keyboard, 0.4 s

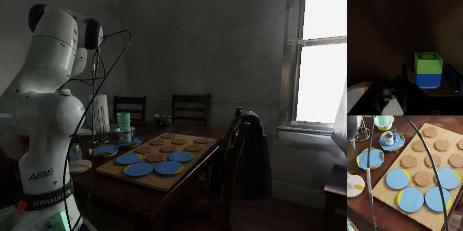R -547 415 1021, 0 100 0, 20 0 98, 58. Camera 437, -1 21 98, 100 4 0

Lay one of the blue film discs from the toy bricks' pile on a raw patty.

> d25 r48 w11 q14 x1
